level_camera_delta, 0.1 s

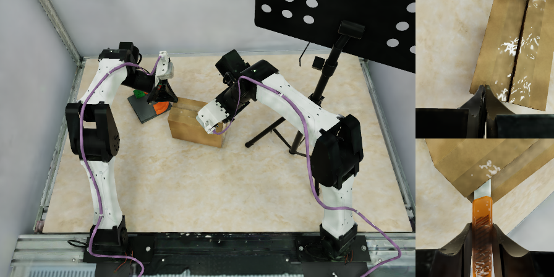R 38 790 552, -35 91 21, -65 -39 65, 23. L -134 813 601, 88 48 -1, -1 0 -100, 0. Camera 950, -3 87 48, 100 3 0

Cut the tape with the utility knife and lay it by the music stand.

R504478521500502508477 L489512501499498506501
